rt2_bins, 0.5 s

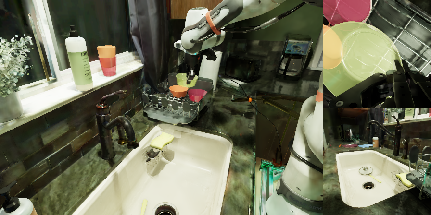R 494 -343 210, 13 -22 -97, -49 83 -26, 3. Camera 180 533 521, 42 -79 -45, -88 -47 0

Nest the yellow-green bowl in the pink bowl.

0 117 87 120 128 129 111 254
